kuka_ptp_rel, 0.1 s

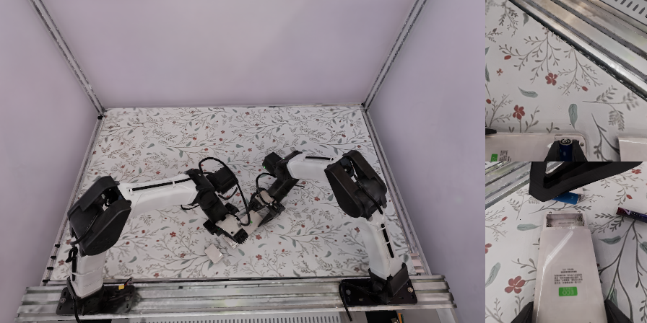R joints 35 133 85 -49 -56 -99, 235 -58 20, -53 64 -56, 77 64 1, 54. L joints -53 119 81 -44 41 84, 156 8 64, -45 -47 -76, -66 75 -8, 9. Camera -116 -2 889, 55 -2 -83, -3 -100 1

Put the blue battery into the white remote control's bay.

R: GRIP(13.6)
L: PTP_REL {A1 -0.04, A2 0.20, A3 -0.02, A4 0.03, A5 0.09, A6 -0.14}
L: GRIP(0.0)
